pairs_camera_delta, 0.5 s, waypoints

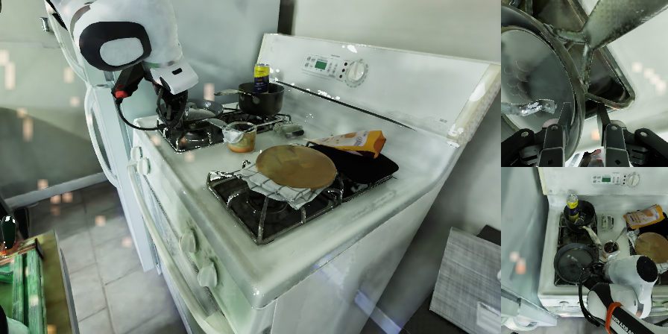R -194 -123 686, -3 54 84, -6 84 -54, 30. Camera 341, 4 -85 -53

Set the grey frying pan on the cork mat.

position x=+1 y=-2 z=+4 rotation rx=+0.9 ry=+0.6 rz=-0.8 grip=-30
